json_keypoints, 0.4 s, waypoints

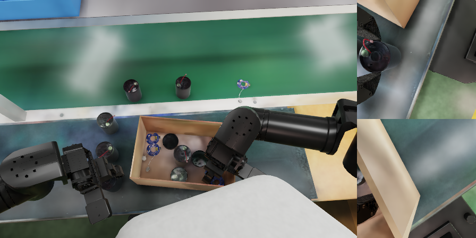R 287 -99 22, -1 0 -100, -79 62 1, 54. L 268 247 74, -2 0 -100, -34 94 0, 59. Camera 148 28 861, 38 -2 -93, -7 -100 0
{"right": {"points": [287.8, -99.7, 141.8, 316.3, -122.4, 21.6, 257.7, -76.5, 22.1]}, "left": {"points": [269.6, 247.5, 194.4, 254.4, 284.3, 74.5, 281.2, 210.1, 74.3]}}

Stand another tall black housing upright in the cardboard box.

{"right": {"points": [298.5, -94.0, 287.0, 327.6, -116.3, 167.0, 269.7, -71.2, 167.0]}, "left": {"points": [272.4, 230.5, 337.0, 266.1, 265.7, 217.0, 276.6, 194.9, 217.0]}}
